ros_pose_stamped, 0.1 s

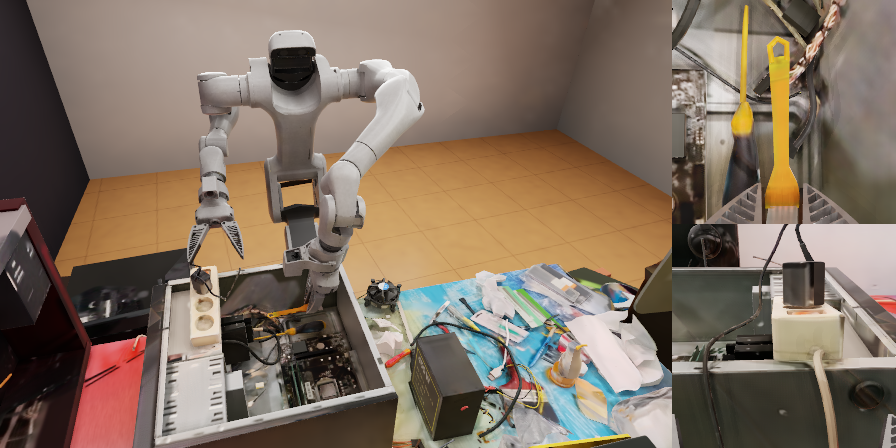R 216 -263 184, 94 -1 -35, -1 -100 0, 119. L 332 -43 84, -22 -19 -96, -97 -2 23, 21. Base. Camera 1148 -145 896, -81 17 -56, 20 98 0
right_pose: {position: {x: 0.2158, y: -0.2632, z: 0.1837}, orientation: {x: 0.821, y: -0.002, z: 0.571, w: 0.003}}
right_gripper: {position: 0.1186}
left_pose: {position: {x: 0.3319, y: -0.0431, z: 0.0844}, orientation: {x: 0.714, y: -0.685, z: -0.014, w: 0.145}}
left_gripper: {position: 0.0210}
base: {forward: 0.0000, left: 0.0000, turn_left: 0.000}

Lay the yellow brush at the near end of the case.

right_pose: {position: {x: 0.2158, y: -0.2633, z: 0.1838}, orientation: {x: 0.821, y: -0.002, z: 0.571, w: 0.003}}
left_pose: {position: {x: 0.3231, y: -0.0460, z: 0.0674}, orientation: {x: 0.713, y: -0.682, z: -0.029, w: 0.159}}
left_gripper: {position: 0.0000}
